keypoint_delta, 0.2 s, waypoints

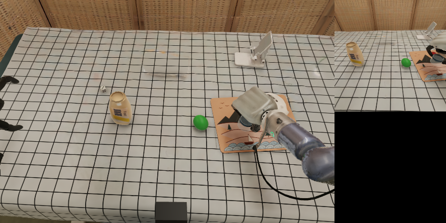R 228 633 395, 1 100 0, -51 0 86, 43, tips -15 95 119, -32 132 141, -36 80 97, -44 81 71, -62 81 66. L -389 517 375, 40 75 53, -7 -55 83, 103, tips 4 68 142, 16 159 145, 22 76 85, 36 79 71, 53 80 66. Camera 699, -1 83 56, 100 1 0

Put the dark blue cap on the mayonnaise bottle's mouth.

R504475508451498523497498450t500500500i500500500 L515500508520494494520491493
